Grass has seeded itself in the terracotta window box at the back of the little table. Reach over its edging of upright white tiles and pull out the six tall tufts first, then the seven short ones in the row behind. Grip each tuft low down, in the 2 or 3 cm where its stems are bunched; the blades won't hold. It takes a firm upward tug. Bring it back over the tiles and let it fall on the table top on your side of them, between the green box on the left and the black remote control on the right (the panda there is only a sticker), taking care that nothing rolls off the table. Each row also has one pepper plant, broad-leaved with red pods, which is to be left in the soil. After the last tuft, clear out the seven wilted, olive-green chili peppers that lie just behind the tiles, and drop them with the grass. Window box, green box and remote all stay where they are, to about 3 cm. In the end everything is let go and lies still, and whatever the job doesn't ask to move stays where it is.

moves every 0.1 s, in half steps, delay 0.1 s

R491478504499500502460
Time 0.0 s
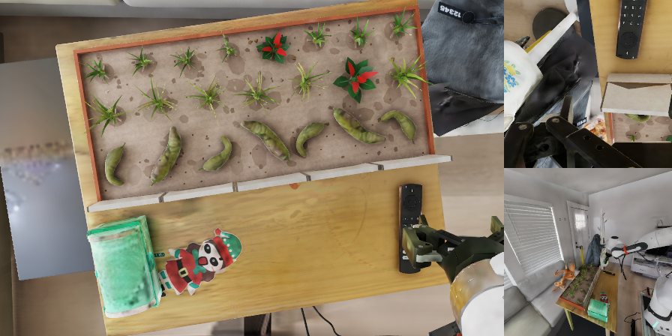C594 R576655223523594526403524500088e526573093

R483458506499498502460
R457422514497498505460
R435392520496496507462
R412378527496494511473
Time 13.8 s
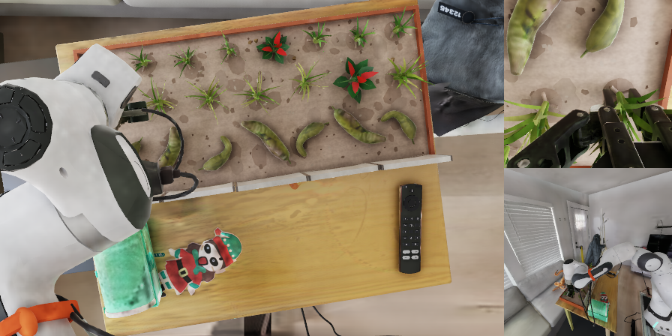C594 R454684260500600507401500487016e507592150

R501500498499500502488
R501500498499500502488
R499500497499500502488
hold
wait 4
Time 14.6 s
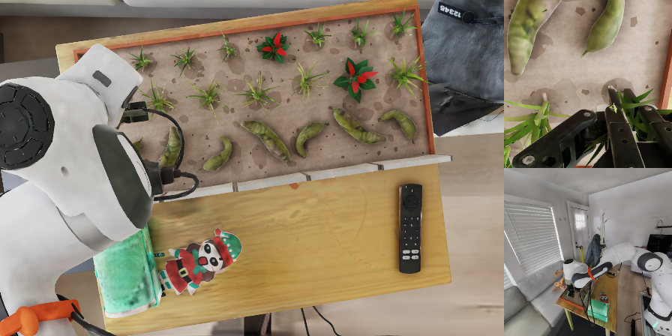C594 R454684260499600507401500487011e507592150

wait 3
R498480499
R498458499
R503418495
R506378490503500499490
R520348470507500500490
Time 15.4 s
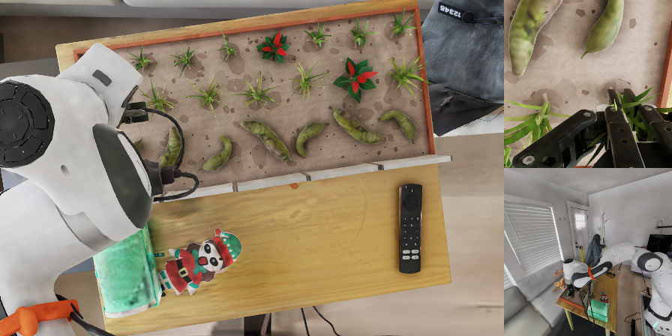C594 R454682260499600505401500487012e508591149

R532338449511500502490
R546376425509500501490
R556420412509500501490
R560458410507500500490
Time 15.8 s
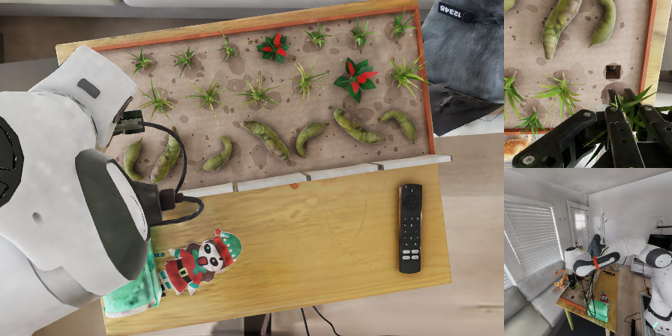C594 R458660255498600510401499488011e511584140

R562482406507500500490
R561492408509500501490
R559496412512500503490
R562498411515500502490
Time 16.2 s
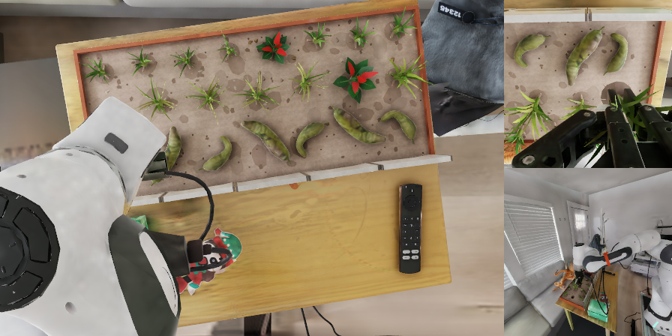C594 R465655243499599510401500487011e515578126

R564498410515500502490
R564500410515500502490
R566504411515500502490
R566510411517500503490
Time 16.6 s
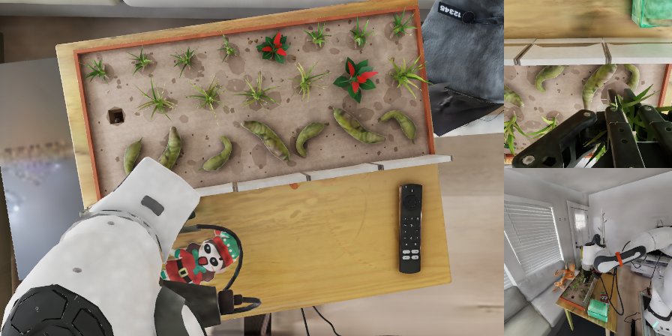C594 R473655231499599513401500487011e519574111

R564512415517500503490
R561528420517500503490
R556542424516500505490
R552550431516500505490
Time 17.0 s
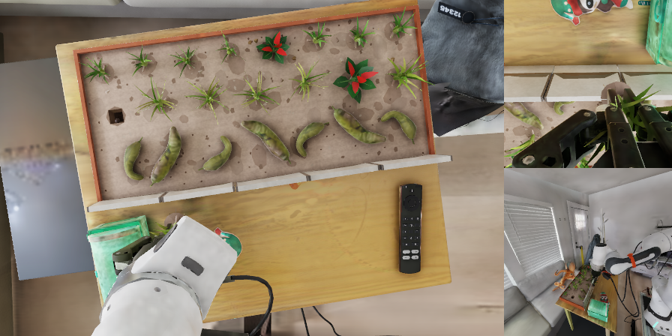C594 R481657219498599517401501487011e522573096

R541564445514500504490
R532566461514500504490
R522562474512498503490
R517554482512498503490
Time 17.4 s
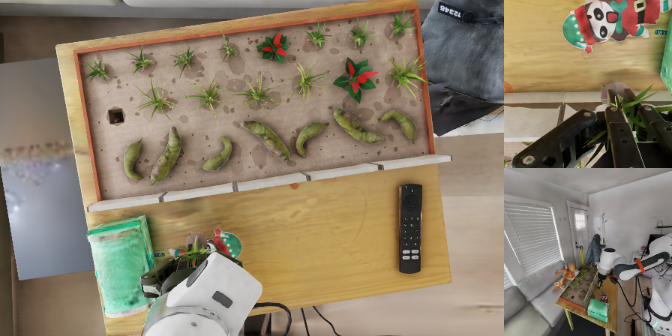C594 R487667211498598520401501488011e524574087

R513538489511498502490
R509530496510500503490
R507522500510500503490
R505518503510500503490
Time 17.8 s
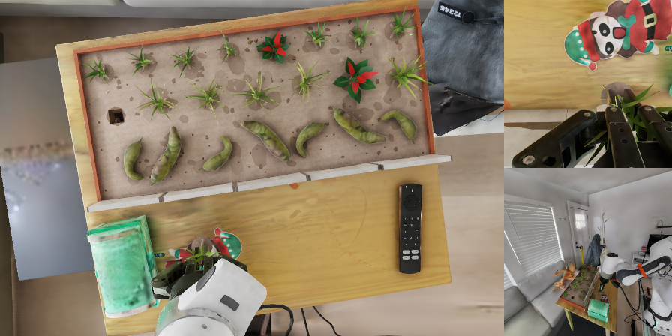C594 R488674208498598521401501487011e524574085

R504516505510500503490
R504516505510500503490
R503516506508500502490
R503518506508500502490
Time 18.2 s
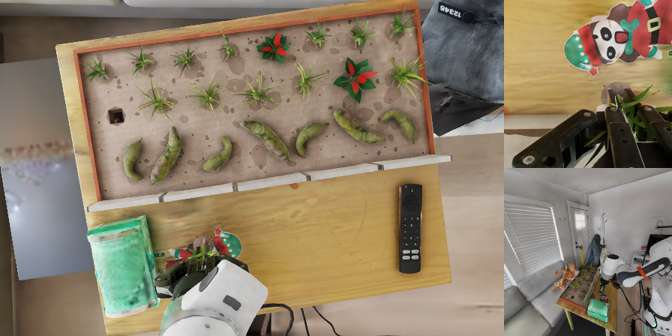C594 R488676208497597522401500487011e524574085

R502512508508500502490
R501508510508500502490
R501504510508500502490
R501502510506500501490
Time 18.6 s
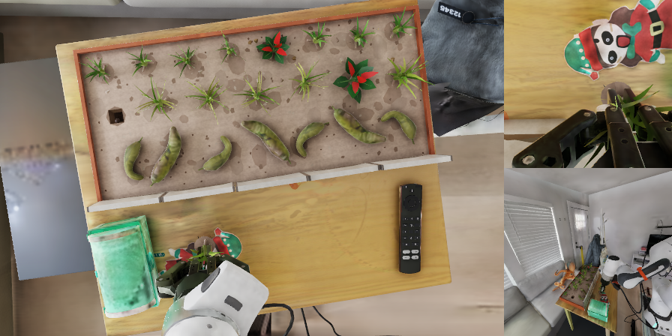C594 R489678207497597523401500487011e524574085

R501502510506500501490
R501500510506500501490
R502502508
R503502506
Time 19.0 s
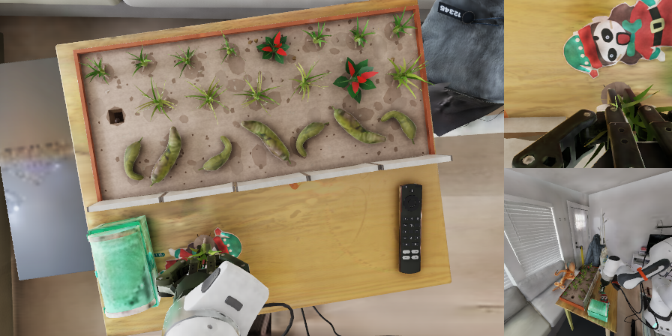C594 R489679208497597524401500487011e524574085

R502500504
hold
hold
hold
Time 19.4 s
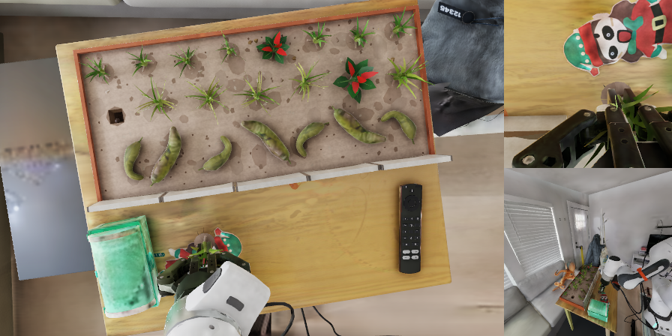C594 R489679208496597525401500487011e524574085

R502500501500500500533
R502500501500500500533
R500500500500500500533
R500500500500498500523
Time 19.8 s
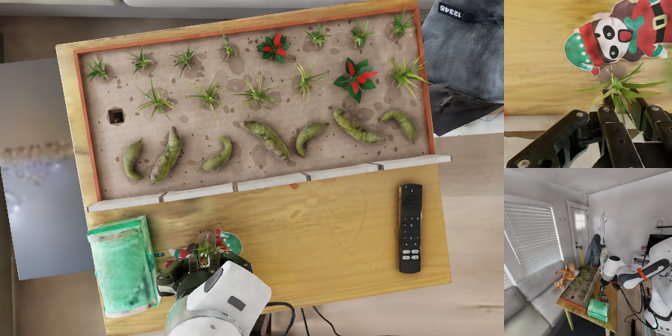C594 R489679208496597525401499488021e524574085

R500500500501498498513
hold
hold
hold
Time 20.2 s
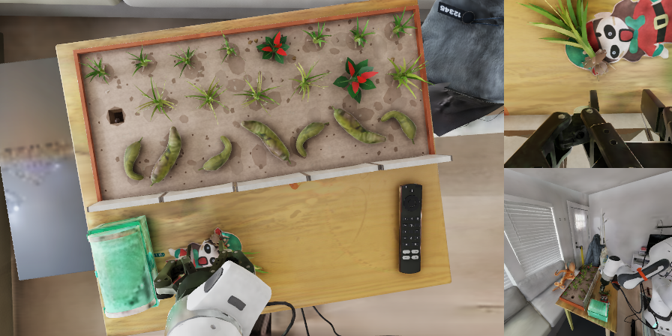C594 R489679209497597526401500487045e524574085

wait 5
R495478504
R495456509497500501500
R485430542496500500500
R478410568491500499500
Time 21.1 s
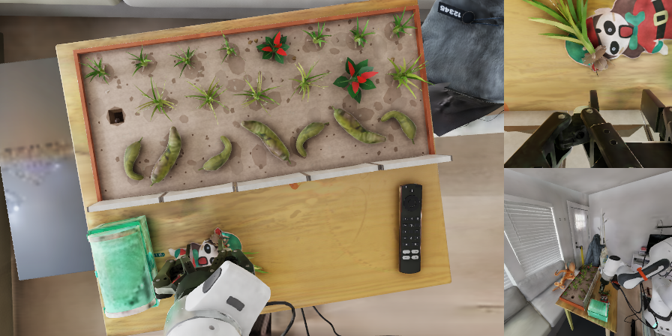C594 R489677210497596527401500487045e524574086

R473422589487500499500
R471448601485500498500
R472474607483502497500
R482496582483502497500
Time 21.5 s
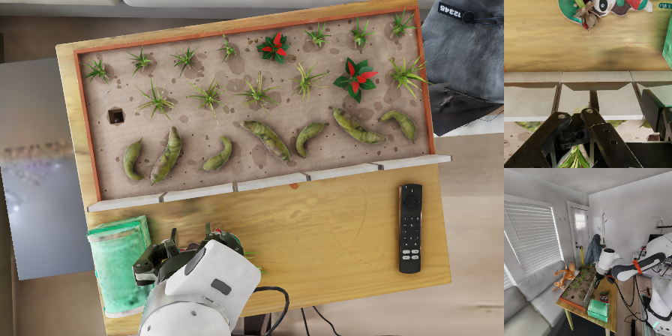C594 R485665218496596526401500486045e524573090

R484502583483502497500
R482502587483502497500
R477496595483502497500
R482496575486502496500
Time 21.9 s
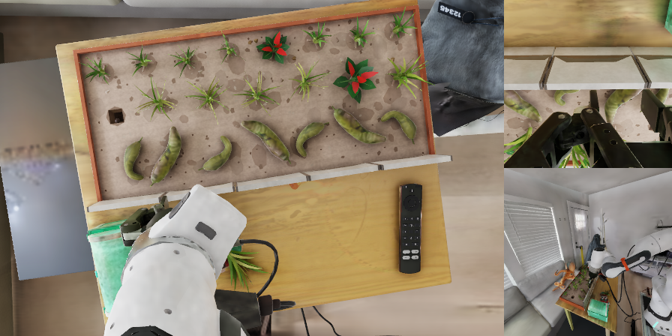C594 R482664231497598521401500486045e521573106

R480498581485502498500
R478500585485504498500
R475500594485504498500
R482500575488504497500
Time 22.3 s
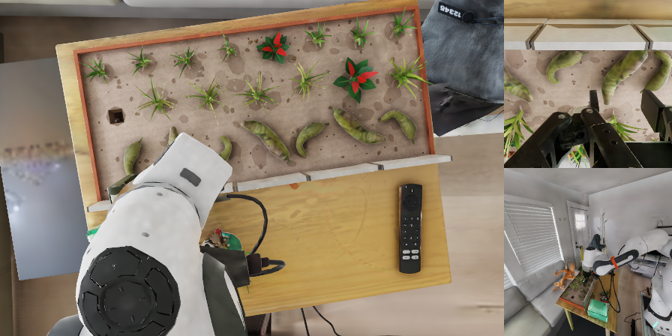C594 R478664242497598518401500485045e518575119

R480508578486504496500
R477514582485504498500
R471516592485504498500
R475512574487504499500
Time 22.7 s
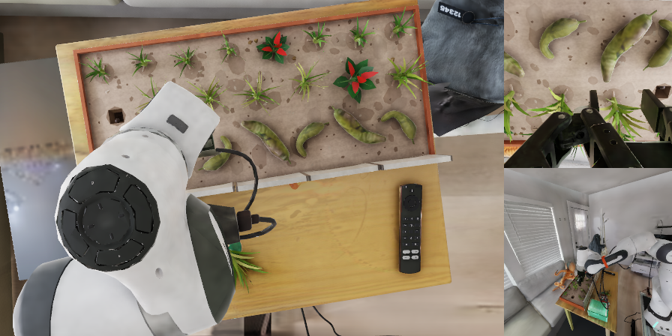C594 R476666253498599514401500485045e516579131

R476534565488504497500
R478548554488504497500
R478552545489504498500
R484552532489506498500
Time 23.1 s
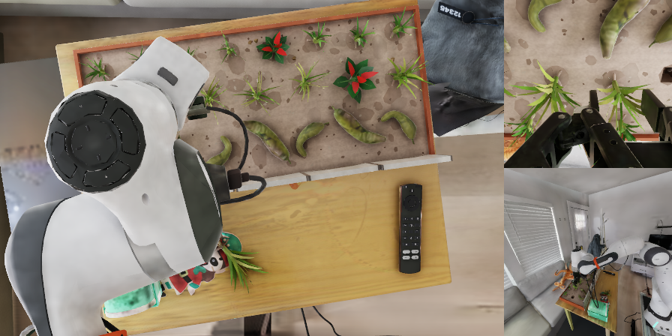C594 R474671262498599511401500485045e514585142

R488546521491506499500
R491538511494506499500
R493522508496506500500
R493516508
